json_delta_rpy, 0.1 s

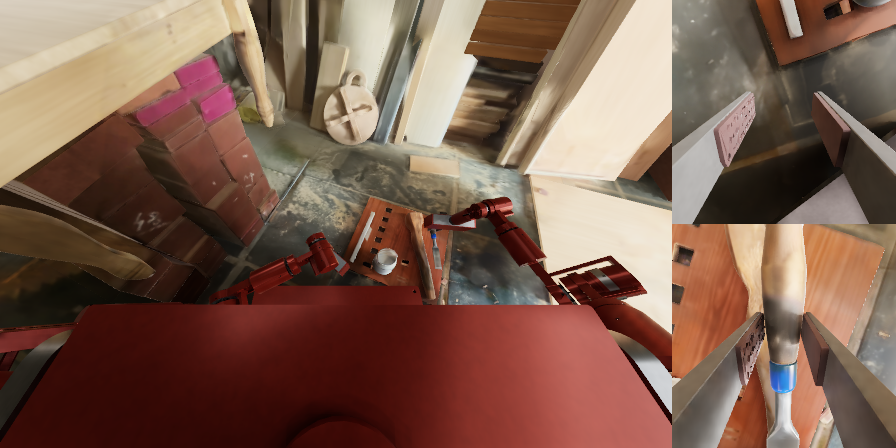R 565 -451 171, 34 -4 -94, -11 -99 0, 29. L 398 13 180, 16 -15 -98, -68 -73 0, 45. Base. Camera 115 2 928, 53 0 -85, 0 -100 0

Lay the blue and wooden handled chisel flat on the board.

{"right": {"position": {"x": -4.6, "y": 30.1, "z": -26.0}, "rotation": {"roll": -0.1, "pitch": 0.2, "yaw": 1.0}, "grip": 0.00}, "base": {"forward": 0.0, "left": 0.0, "turn_left": -0.2}}
